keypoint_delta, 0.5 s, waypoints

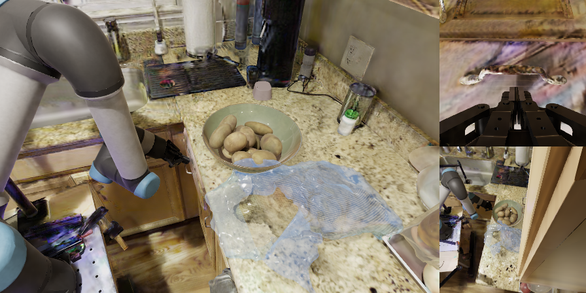R -128 693 637, 69 70 19, -29 2 96, 1. Camera 606, 0 70 71, 100 0 0

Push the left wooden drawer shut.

R524504510503496505505496496
